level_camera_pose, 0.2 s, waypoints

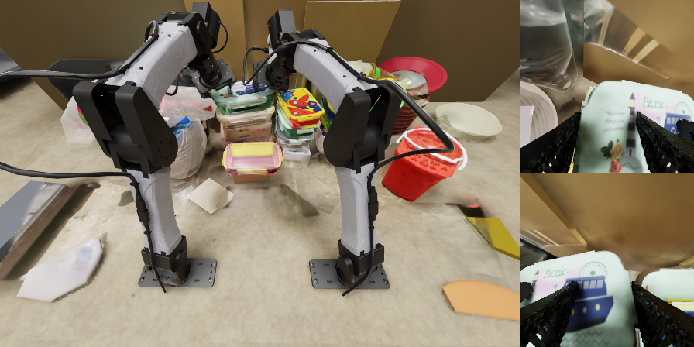R 11 293 633, -32 66 68, 95 27 18, 73. L -142 293 595, 1 79 61, 88 -29 36, 73. Camera 553, -1 78 62, 100 1 0
R503573408468566568595527518073 L465573399501579561588471536073

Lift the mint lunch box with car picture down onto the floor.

R498567406460561569592532524072 L466565400504573568588465532072
